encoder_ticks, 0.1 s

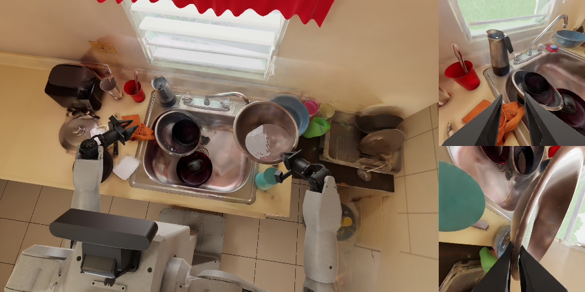R joints 23 -52 -26 115 21 35 60, 467 -425 369, 52 50 -70, 55 43 72, 9. L joints -11 17 11 -117 1 36 46, 536 249 309, 75 -53 -40, -58 -82 1, 37. Camera 198 -197 1304, 28 4 -96, 14 -99 0
2311,1455,1750,3354,2287,2447,2733,9,1925,2236,2178,718,2064,2459,2566,37

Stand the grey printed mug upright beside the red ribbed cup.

2311,1455,1750,3354,2287,2447,2733,0,1903,2253,2155,698,2067,2465,2575,37
